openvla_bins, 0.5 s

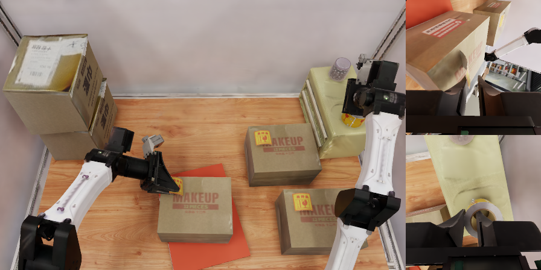R 450 -85 970, 13 -18 97, 99 13 -11, 22. L -81 149 895, 88 24 40, 47 -42 -78, 18. Camera 1027, -1 -49 -87

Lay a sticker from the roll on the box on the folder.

128 127 126 128 128 128 112 118 131 129 123 70 156 107
